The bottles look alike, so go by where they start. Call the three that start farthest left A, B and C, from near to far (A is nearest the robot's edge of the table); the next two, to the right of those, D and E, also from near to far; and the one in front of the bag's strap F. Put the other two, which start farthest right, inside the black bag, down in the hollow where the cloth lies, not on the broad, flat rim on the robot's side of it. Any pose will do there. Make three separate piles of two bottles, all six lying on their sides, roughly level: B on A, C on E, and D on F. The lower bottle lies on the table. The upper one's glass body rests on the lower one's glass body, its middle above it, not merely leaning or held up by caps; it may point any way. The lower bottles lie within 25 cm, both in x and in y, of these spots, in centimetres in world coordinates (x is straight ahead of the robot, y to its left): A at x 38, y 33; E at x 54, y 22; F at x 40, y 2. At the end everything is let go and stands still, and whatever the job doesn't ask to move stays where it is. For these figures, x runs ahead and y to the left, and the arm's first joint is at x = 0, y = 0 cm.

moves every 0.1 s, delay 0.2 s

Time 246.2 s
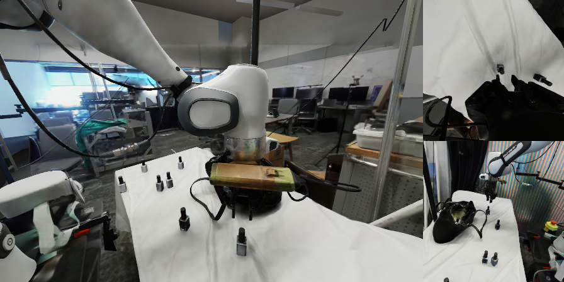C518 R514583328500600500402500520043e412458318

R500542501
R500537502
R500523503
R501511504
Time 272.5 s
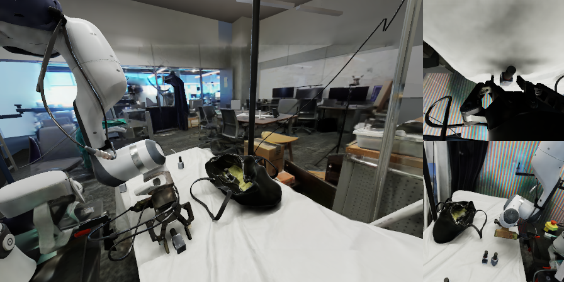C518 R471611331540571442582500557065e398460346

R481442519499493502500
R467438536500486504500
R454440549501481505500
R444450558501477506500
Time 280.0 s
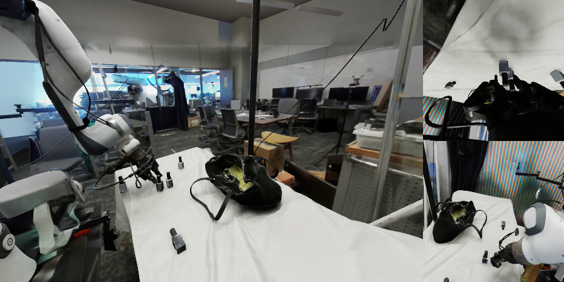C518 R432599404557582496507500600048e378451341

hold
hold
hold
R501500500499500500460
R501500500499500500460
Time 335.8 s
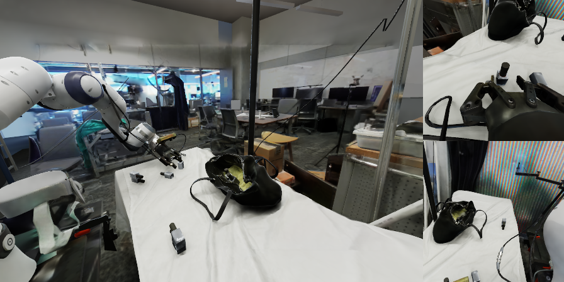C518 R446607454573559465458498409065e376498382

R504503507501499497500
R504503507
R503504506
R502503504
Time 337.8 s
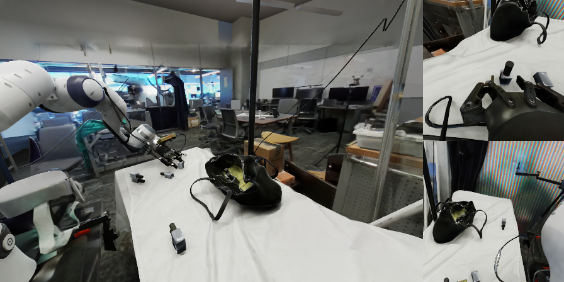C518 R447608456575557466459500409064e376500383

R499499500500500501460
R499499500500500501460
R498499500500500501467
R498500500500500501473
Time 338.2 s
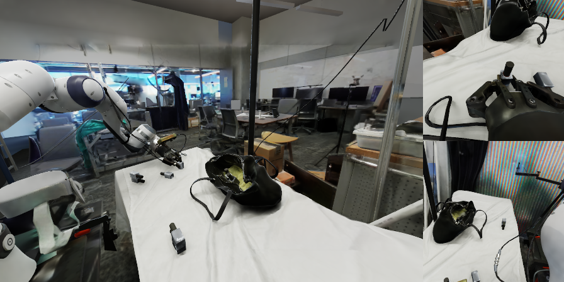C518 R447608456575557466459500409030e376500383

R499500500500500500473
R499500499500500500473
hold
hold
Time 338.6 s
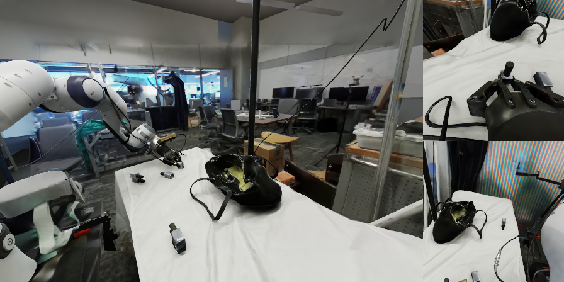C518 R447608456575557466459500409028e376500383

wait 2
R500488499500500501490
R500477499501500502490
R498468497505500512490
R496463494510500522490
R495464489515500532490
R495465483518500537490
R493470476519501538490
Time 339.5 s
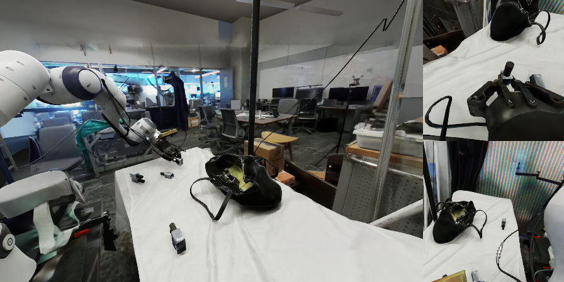C518 R446601457567567469458500409028e379491379

R489476472519500538490
R485484470519500538490
R482489470519500537490
R483493470519500537490
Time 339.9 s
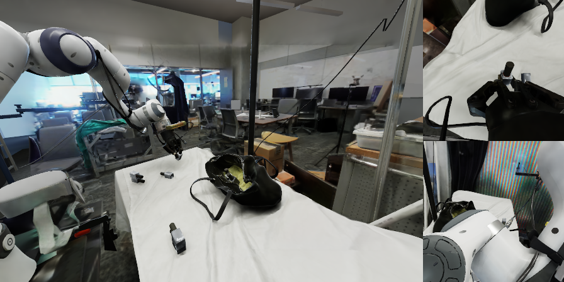C518 R445591453535592483457500410027e391473364

R485494471519500536490
R486496472520500536490
R488497472520501535490
R489500473519502533490
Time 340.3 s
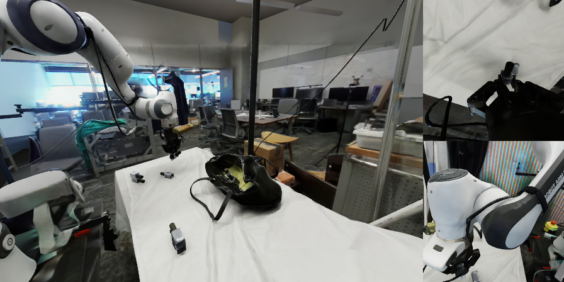C518 R439589444495600501456498410027e400464350

R490502473518502532490
R490503477514501526490
R492503483512501521490
R495503494508500513490
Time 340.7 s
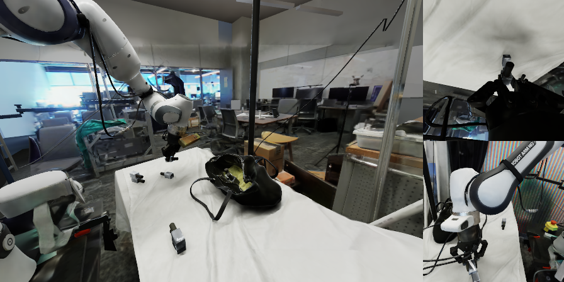C518 R436588435461590519455499411027e408462339

R497503502505500507490
R499502506503500503490
R500501508502501502490
R502501506
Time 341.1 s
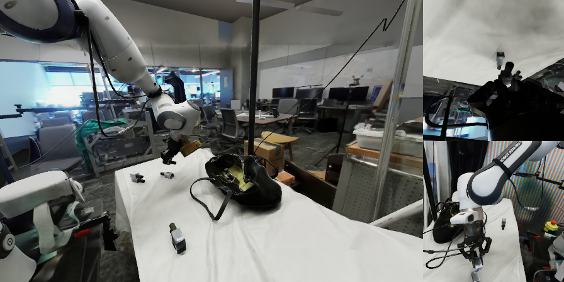C518 R434588430450583524455499411027e412463335

R504502505
R505503504
R506503503
R506502503
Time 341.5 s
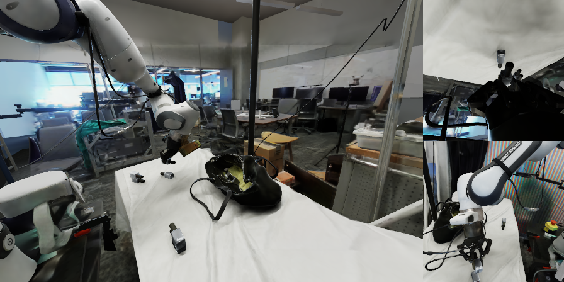C518 R433588431449582525455500411027e412463335

R505501503
R503501502
hold
hold
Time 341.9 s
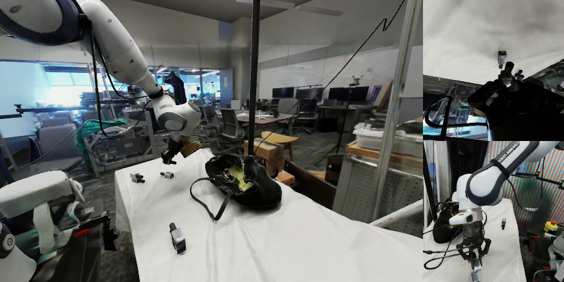C518 R434589432449582526454500411027e413464335

hold
hold
R497511501500498500490
R495523502500497500490
R495535502500497500490
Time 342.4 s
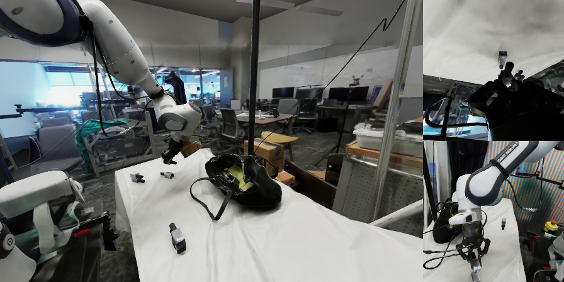C518 R434589432449582527454500411027e414465335

R496543503499497499490
R499539502
R501531502
R503519502
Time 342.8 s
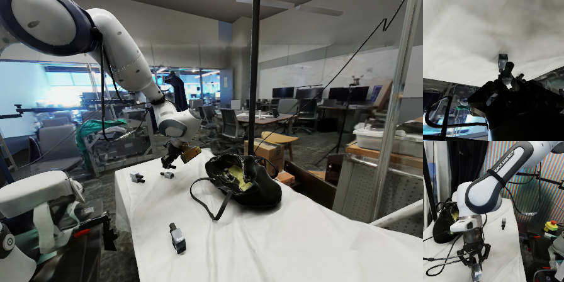C518 R432597432447581526456500410027e417468337

R504509501
R504504501
R504502500499499497490
R503502499499499497490
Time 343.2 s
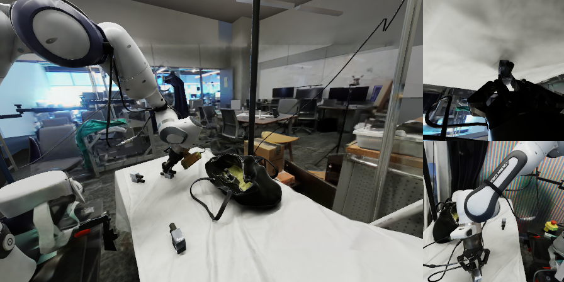C518 R432603433446580525457500410027e419472339

R502502499499498498490
R501502499
hold
hold
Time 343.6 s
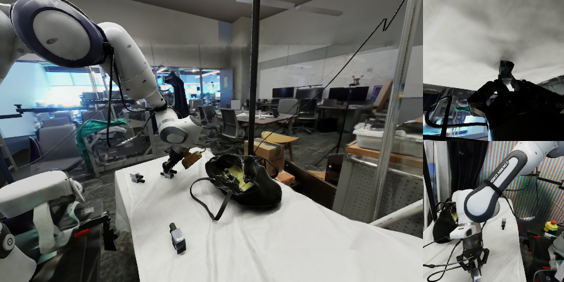C518 R432603433447581525458500409027e419472339

hold
hold
hold
R500500500500501500538
R500500500500501500538
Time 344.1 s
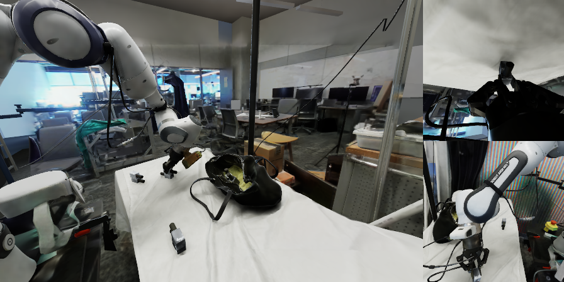C518 R432603433448582524459500409027e419472340

R500500500500501500538
R500500500500501500529
R500500500500500500520
R499500500500500500511
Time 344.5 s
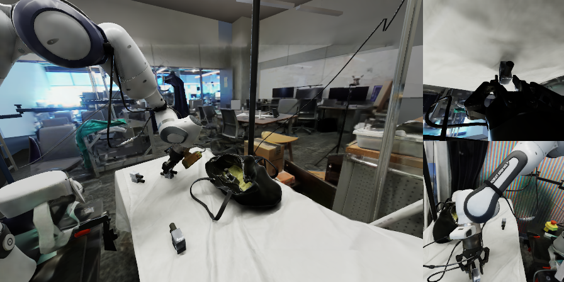C518 R433603433448582524458500409050e419472340

hold
hold
hold
hold
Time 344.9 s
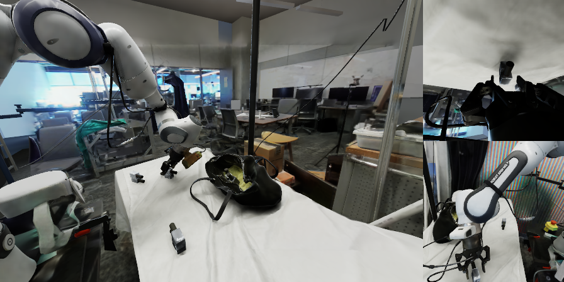C518 R433603433448582524458500409065e419472339

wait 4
R501485499
R503471498
R506446496
R508425493
R508416491
R508415489
R504431489
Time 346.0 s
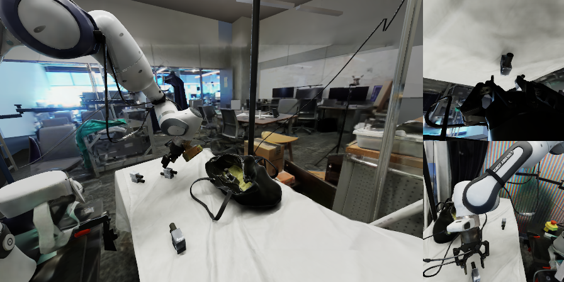C518 R435592434448582524458501409065e416467337

R500447491
R497468493
R496483495500500503500
R495491496500500503500
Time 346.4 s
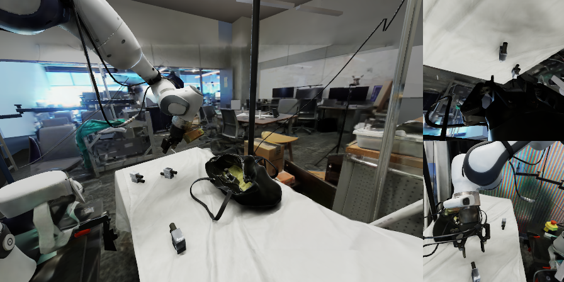C518 R438573432450583524458501409065e408459332

R496493496501501503500
R496493496501501503500
R496493496501500503500
R497494496
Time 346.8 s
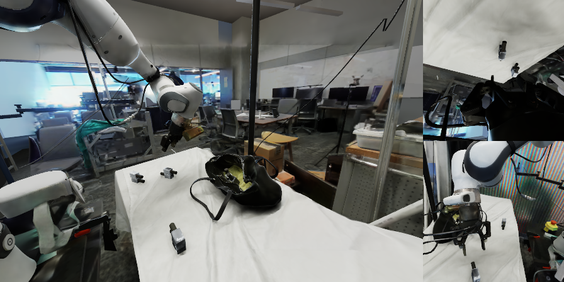C518 R437571432450583524458501409065e407458332

R497495497
R498496498
R499497499
hold
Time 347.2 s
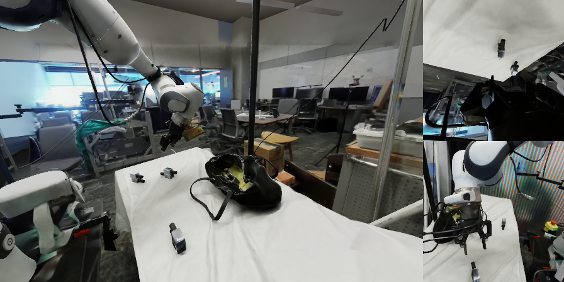C518 R437570431448582524457500410065e407458331

hold
R499502499
R500502499
hold
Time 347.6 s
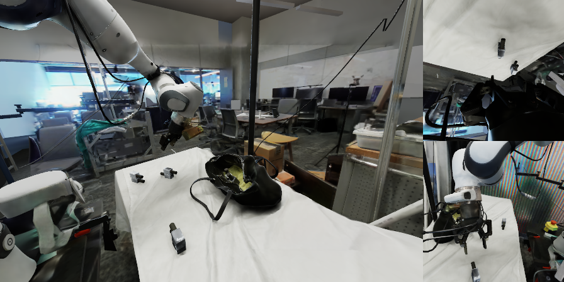C518 R436569431448582524458500409065e407458331

hold
hold
hold
hold
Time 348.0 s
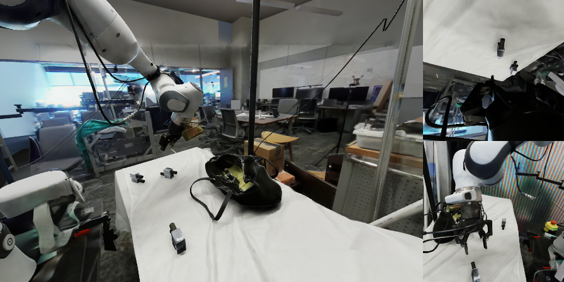C518 R436569431448582524458500409065e407458331

hold
hold
hold
hold
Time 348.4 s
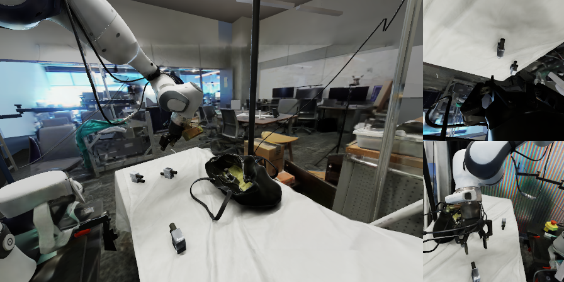C518 R436569431448582524458500409065e407458331

hold
hold
hold
hold
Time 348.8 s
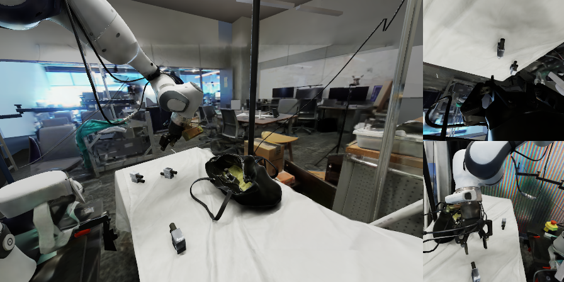C518 R436569431448582524458500409065e407458331

hold
hold
hold
hold
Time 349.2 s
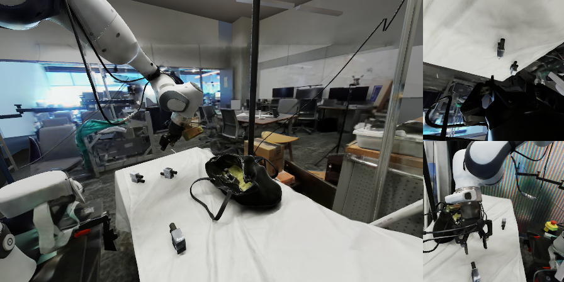C518 R436569431448582524458500409065e407458331

done
